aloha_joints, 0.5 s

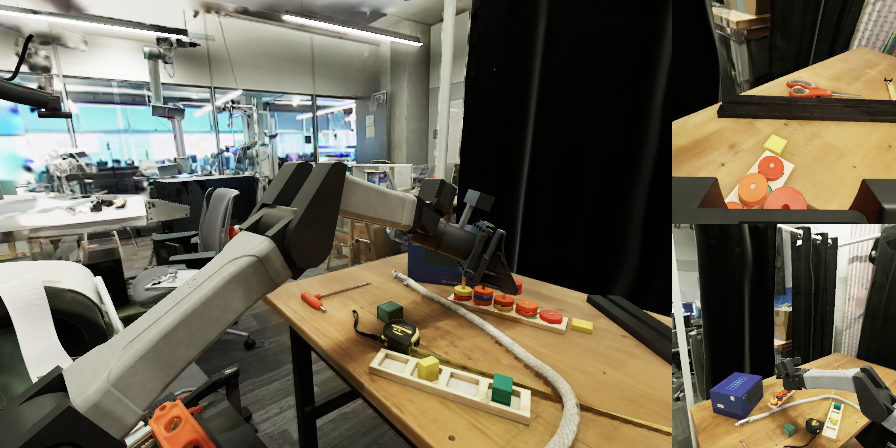R joints 4 154 136 -16 51 24, 655 -74 82, 58 -74 -35, -77 -63 5, 33. Camera 55 -304 330, 63 75 -21, 76 -65 -3
[0.071, 2.679, 2.379, -0.281, 0.889, 0.420, 0.44]

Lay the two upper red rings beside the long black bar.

[-0.060, 2.579, 2.203, -0.177, 0.889, 0.421, 0.00]
